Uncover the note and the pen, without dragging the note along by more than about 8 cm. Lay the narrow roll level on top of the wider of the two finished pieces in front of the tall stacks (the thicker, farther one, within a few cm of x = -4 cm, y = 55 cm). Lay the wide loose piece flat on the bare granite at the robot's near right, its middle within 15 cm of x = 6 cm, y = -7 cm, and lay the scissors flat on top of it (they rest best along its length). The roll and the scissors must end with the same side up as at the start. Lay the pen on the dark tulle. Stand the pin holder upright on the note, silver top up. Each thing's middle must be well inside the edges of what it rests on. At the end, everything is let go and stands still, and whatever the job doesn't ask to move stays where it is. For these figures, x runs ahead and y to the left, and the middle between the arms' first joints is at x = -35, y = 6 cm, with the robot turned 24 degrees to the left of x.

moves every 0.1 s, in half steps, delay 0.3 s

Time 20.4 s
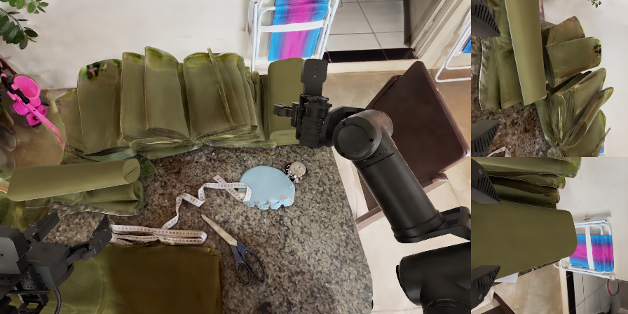C560 R547652381504569572600500495087e582613263 L416652301503555584600502495108e406641171

R511504513500506502500
R511506511500506500500
R511504513
R508506508500504500500
R506502504
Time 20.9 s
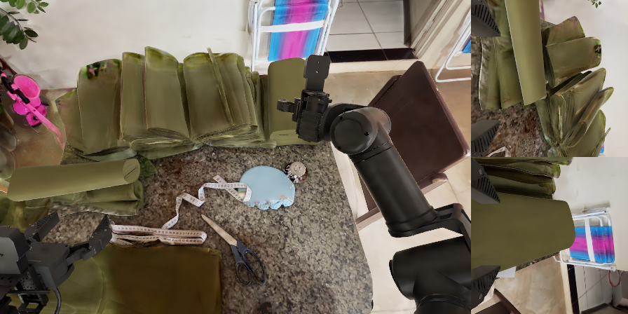C560 R550653385508569572599500489087e580613265 L416652301503555584600502495108e406641171

hold
R504502500
R504502500
R504502500
hold
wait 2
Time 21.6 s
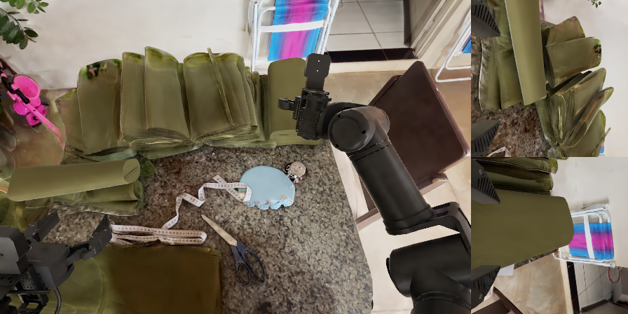C560 R551654386509569572599500487087e579613266 L416652301503555584600502495108e406641171

R503518522
R503534544498498500500
R501544552
R501542554500496500500
R500530536
R502530526
R498530530
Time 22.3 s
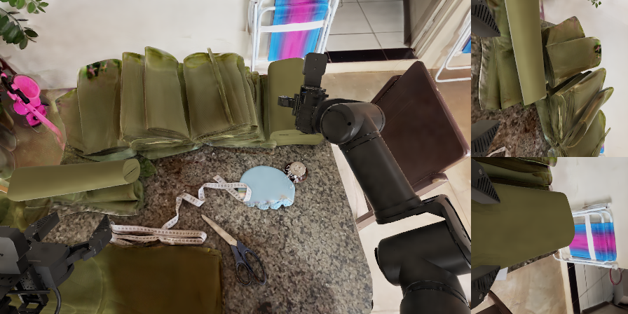C560 R552661395508569571599500489087e574611271 L416652301503555584600502495108e406641171

R497526518
R497520514
R499520516
R499522514
R499516512
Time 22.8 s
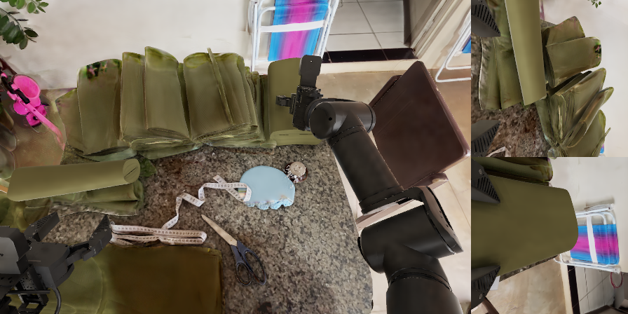C560 R552668402508569571599500489087e567608276 L416652301503555584600502495108e406641171

R498512506
R498510506
R498512508
R498512508
R498512508
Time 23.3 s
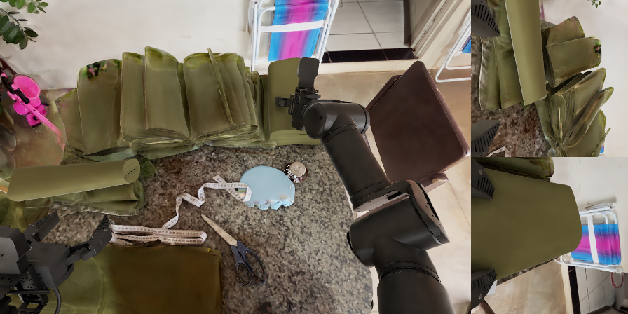C560 R552672405508570571599500489087e563607278 L416652301503555584600502495108e406641171

R498506506
R498502502500500500460
R498498500500500500460
R498500500500500500460
R498500500500500500460
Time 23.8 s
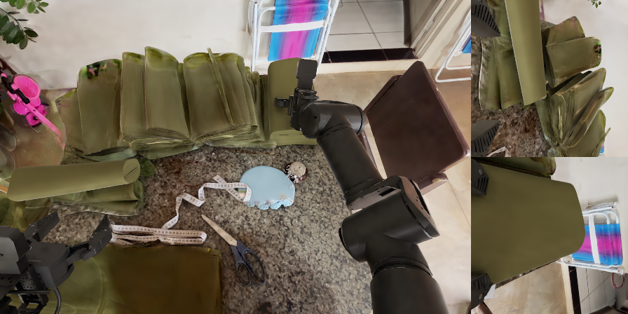C560 R552675406508570571599500489084e559606279 L416652301503555584600502495108e406641171

R498500500500498502460
R498502500500498502460
R500502498500500500460
R502502498500500500460
hold
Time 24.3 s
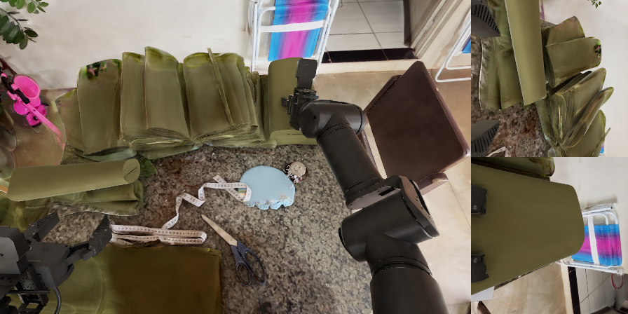C560 R552674407508569572599500490043e559606279 L416652301503555584600502495108e406641171

hold
hold
hold
R502472494
R501442490
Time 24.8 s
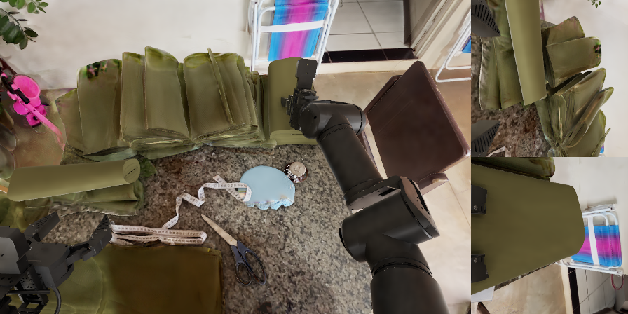C560 R552674407507569572599500490042e560606279 L416652301503555584600502495108e406641171

R501418486
R499410482
R502432462
R503454446
R505474444
R503486442
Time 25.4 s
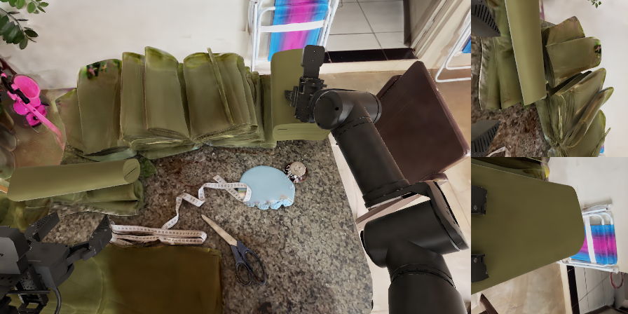C560 R552660401507570571599500489042e569606276 L416652301503555584600502495108e406641171

R504494434
R504502428
R505500454e518526465
R503500454e516524463
R500498438
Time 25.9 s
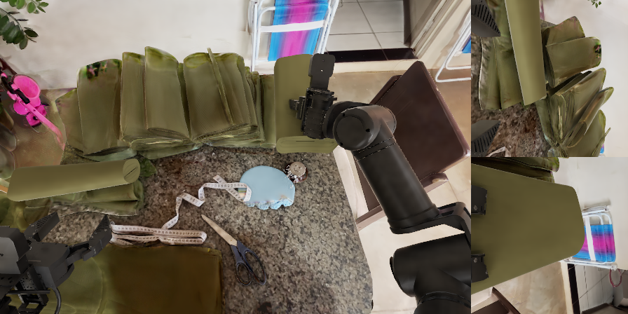C560 R553655385507570571599500490042e581612265 L416652301503555584600502495108e406641171

R502500428
R505500454
R505500454500498500490
R506498438
R506498428
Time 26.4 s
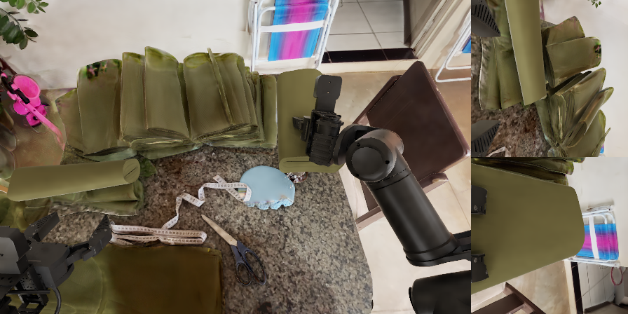C560 R554655371507570571599500490042e588617254 L416652301503555584600502495108e406641171

R503502452
R503500452e516508461
R506498438e521506447
R504500428
R505502452
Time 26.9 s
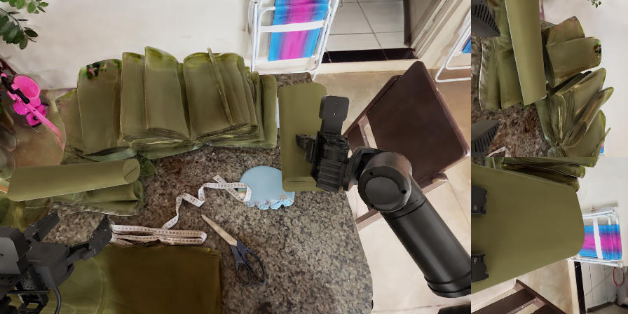C560 R555656357506570571600500491042e595617243 L416652301503555584600502495108e406641171

R505500452
R506498438502498498490
R504500426
R503502450
R503502450
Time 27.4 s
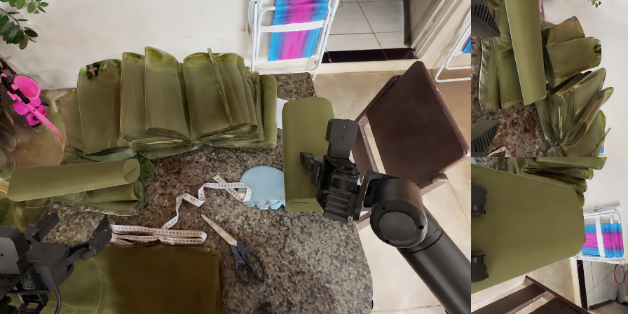C560 R556655342506570572600500491042e601617231 L416652301503555584600502495108e406641171

R506500438
R504502426e504500428
R505502450e499504450
R503502450
R504498438
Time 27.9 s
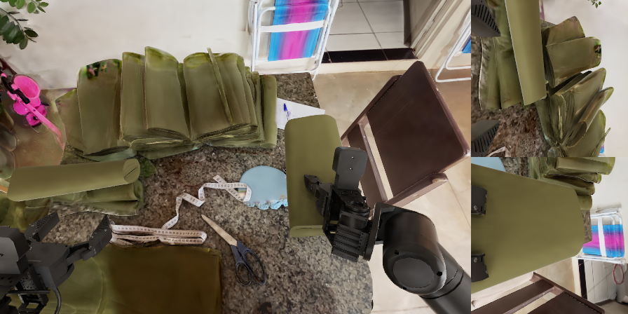C560 R557656327506569572600499492042e605614217 L416652301503555584600502495108e406641171

R502502426
R503502450
R505502450498500502490
R506498438
R506502424e468488398
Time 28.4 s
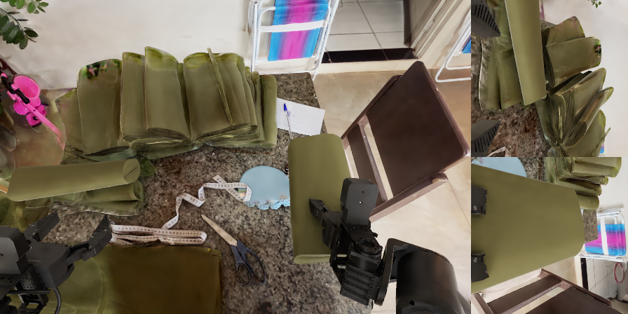C560 R558656312506569572600499492042e604613200 L416652301503555584600502495108e406641171

R503502448e474492430
R505504450
R506502438
R506508424500500500490
R505506448
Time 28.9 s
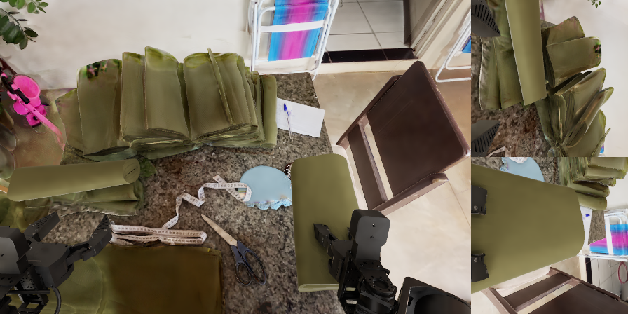C560 R558656298505570571600500493042e599610182 L416652301503555584600502495108e406641171

R504528458
R502542466
R498554458
R500542468
R501536478e504482494
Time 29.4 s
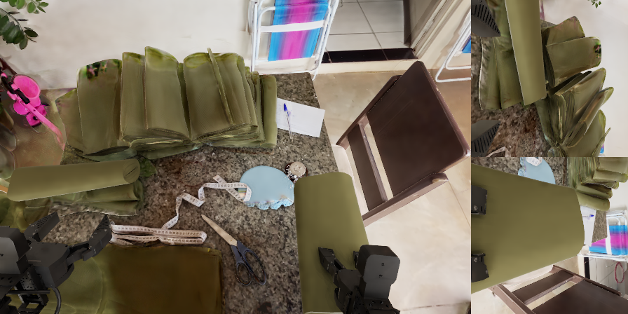C560 R560659286505568573600499494042e592601164 L416652301503555584600502495108e406641171

R501532488e510488503
R499530488
R498522492
R500518494
R500516498
